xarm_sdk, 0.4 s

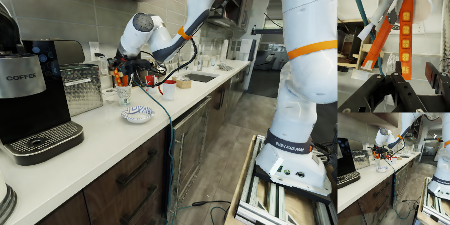R 763 62 210, 77 -31 -55, 28 95 -13, 40. Camera 86 637 351, 48 -77 -41, -84 -55 5
arm.set_servo_cartesian([763.3, 61.5, 209.6, -166.6, 55.3, 174.7])
arm.set_gripper_position(387)

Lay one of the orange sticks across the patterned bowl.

arm.set_servo_cartesian([777.2, 55.1, 215.6, -164.1, 57.6, 175.2])
arm.set_gripper_position(383)
